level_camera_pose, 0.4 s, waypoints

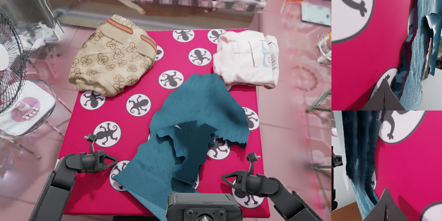R 210 820 143, -74 60 30, 61 79 -7, 0. L -203 829 209, 77 61 21, 62 -78 -2, 0. Camera 849, -1 89 46, 100 1 0
R552705286426560530561579493000 L449707302577561521562422498000

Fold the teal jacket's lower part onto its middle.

R554707287427561531561578491000 L449709301577561520562422499000
